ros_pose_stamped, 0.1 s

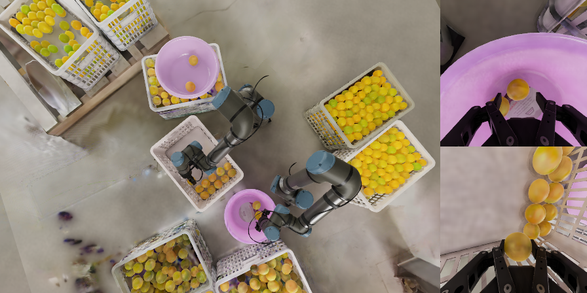R 623 -55 77, 2 52 -86, -37 80 47, 60. L 279 350 67, 0 0 -100, 77 63 0, 80. Camera 403 -102 1473, -4 -7 -100, -93 37 1
right_pose: {position: {x: 0.6226, y: -0.0550, z: 0.0769}, orientation: {x: -0.177, y: 0.947, z: 0.261, w: 0.058}}
right_gripper: {position: 0.0598}
left_pose: {position: {x: 0.2785, y: 0.3500, z: 0.0669}, orientation: {x: -0.427, y: -0.904, z: 0.001, w: 0.001}}
left_gripper: {position: 0.0796}

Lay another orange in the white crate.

right_pose: {position: {x: 0.6217, y: -0.0529, z: 0.0721}, orientation: {x: -0.177, y: 0.947, z: 0.261, w: 0.059}}
right_gripper: {position: 0.0205}
left_pose: {position: {x: 0.2776, y: 0.3502, z: 0.0544}, orientation: {x: -0.427, y: -0.904, z: 0.005, w: 0.002}}
left_gripper: {position: 0.0786}
